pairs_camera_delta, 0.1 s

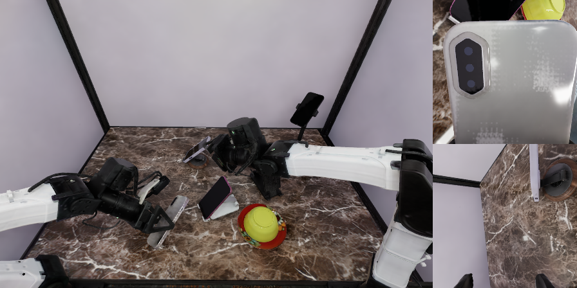R -18 23 664, -62 -6 78, 50 73 45, 50. L -145 218 574, 72 51 47, 59 -10 -80, 76. Camera 660, 1 -76 -65

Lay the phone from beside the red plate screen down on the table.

R: position x=+0 y=+0 z=+38 rotation rx=+3.2 ry=+15.3 rz=-2.5 grip=+1 | L: position x=-37 y=+29 z=+14 rotation rx=+4.1 ry=-2.9 rz=+14.9 grip=-41
